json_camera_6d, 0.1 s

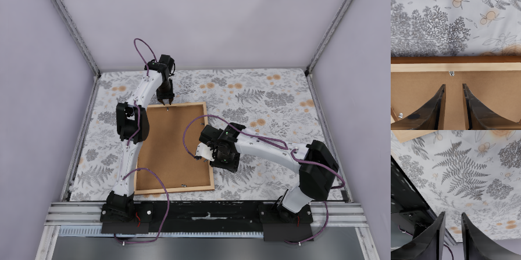R 141 144 892, 2 49 87, 23 -85 47, 21. L -135 -136 1111, 1 24 97, 100 -8 1, 21. Camera 959, -2 -49 -87
{"right": {"position": [0.141, 0.144, 0.892], "rotation": [-0.972, -0.193, 0.132, 0.233, -0.849, 0.475], "gripper": 0.021}, "left": {"position": [-0.135, -0.136, 1.111], "rotation": [-0.077, -0.967, 0.245, 0.997, -0.076, 0.011], "gripper": 0.021}}

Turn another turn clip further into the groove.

{"right": {"position": [0.141, 0.144, 0.892], "rotation": [-0.972, -0.193, 0.132, 0.233, -0.849, 0.475], "gripper": 0.021}, "left": {"position": [-0.135, -0.133, 1.116], "rotation": [-0.070, -0.965, 0.254, 0.997, -0.072, 0.002], "gripper": 0.022}}
